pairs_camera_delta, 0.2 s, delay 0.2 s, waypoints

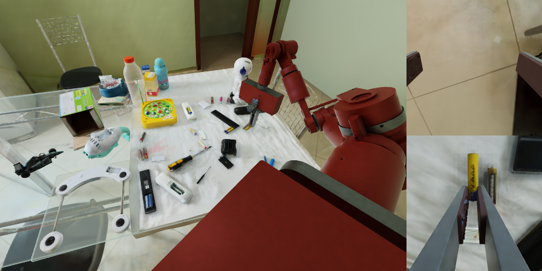R 211 -53 834, -5 74 67, -67 -52 53, 8. L -400 895 513, -17 57 81, 71 -50 50, 94. Base. Head -46 45. Camera 585, -1 -71 -70

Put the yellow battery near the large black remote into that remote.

R: position x=+0 y=-9 z=-8 rotation rx=+1.7 ry=+1.2 rz=-1.3 grip=-8 | L: position x=+0 y=-1 z=+0 rotation rx=+0.1 ry=-0.1 rz=+0.1 | base forward=+1 left=+0 turn_left=+0.0 | head pan=+0.3 tilt=+0.0
